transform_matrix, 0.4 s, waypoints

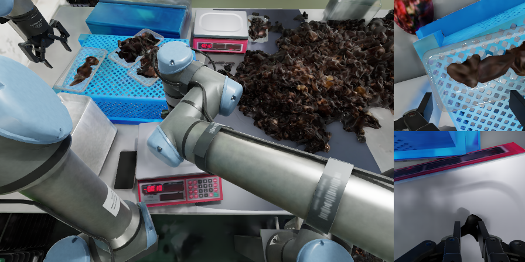R 394 50 173, 0 0 -100, -11 -99 1, 21. L 611 493 278, 0 0 -100, 91 -41 0, 87. Camera 75 2 759, 46 0 -89, 1 -100 0
right matrix: 0.994 -0.105 -0.005 0.394 -0.105 -0.994 -0.005 0.050 -0.004 0.005 -1.000 0.173; gripper: 0.021
left matrix: 0.409 0.913 -0.005 0.611 0.913 -0.409 -0.003 0.493 -0.005 -0.003 -1.000 0.278; gripper: 0.087

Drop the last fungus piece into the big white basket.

right matrix: 0.994 -0.105 -0.004 0.394 -0.105 -0.994 -0.002 0.049 -0.004 0.003 -1.000 0.189; gripper: 0.000
left matrix: 0.409 0.913 -0.004 0.611 0.913 -0.409 -0.003 0.493 -0.004 -0.003 -1.000 0.278
